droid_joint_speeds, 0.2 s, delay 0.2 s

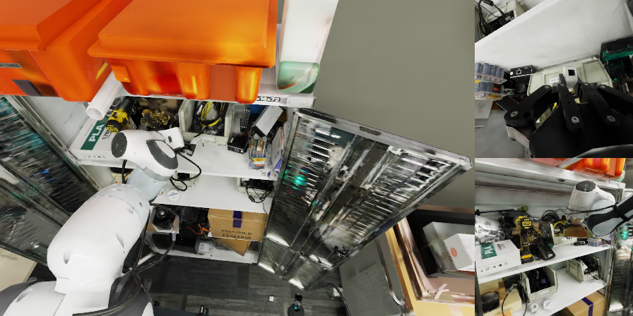R joints -7 9 14 -112 -57 152 75, 725 45 422, 66 -26 -71, 41 91 4, 17. Camera 153 -236 1122, 61 10 -79, 17 -99 0

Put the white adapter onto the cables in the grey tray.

[-0.19, 0.21, 0.06, 0.19, 0.39, 0.44, -0.81, 1.00]
